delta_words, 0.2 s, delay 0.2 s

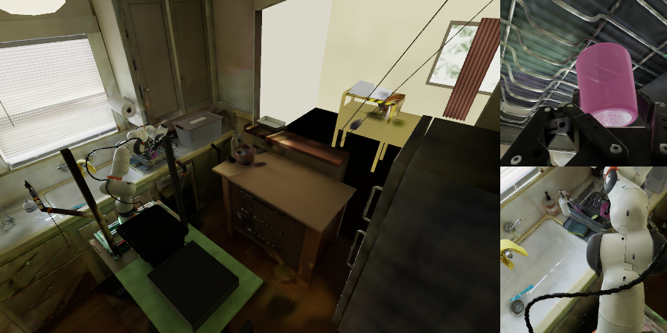R -966 1328 2156, -49 87 4, -9 0 -100, 63. Camera 1621, 0 57 82, 100 0 0

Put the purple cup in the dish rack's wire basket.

R left 12 down 6 away 3 tipleft 1 close 40
